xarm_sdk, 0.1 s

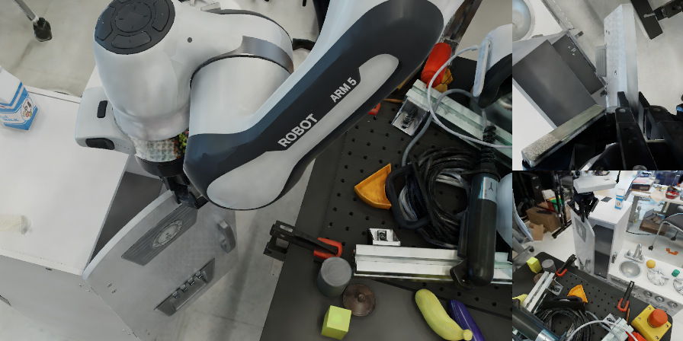R 484 179 38, 0 0 -100, -88 48 0, 12. Camera 278 452 780, 15 -41 -90, -94 -34 0
arm.set_servo_cartesian([484.1, 179.1, 38.4, 179.9, -0.4, -118.4])
arm.set_gripper_position(111)

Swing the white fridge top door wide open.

arm.set_servo_cartesian([453.9, 208.0, 38.4, 180.0, 0.1, -132.5])
arm.set_gripper_position(0)
